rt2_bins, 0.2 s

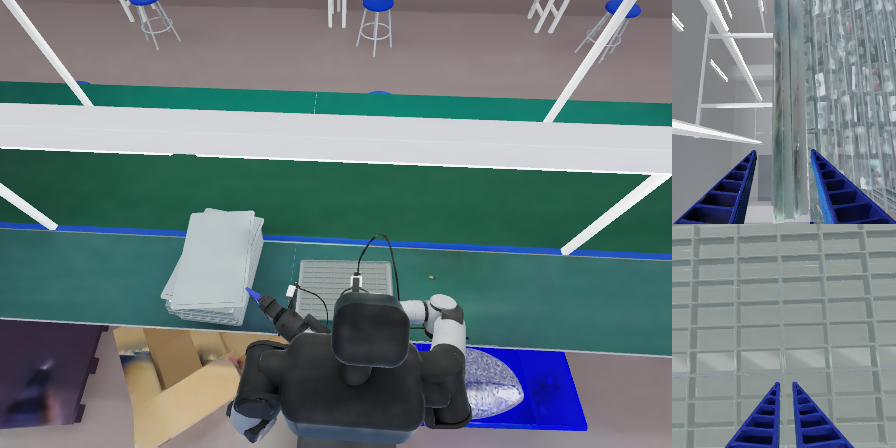R 330 -19 45, 49 1 -87, 2 -100 0, 13. L 284 358 215, 61 79 0, 0 0 -100, 50. Camera -110 30 1330, 53 3 -85, 6 -100 0

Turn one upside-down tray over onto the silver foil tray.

0 130 101 152 127 144 141 224 135 136 128 128 128 128 133
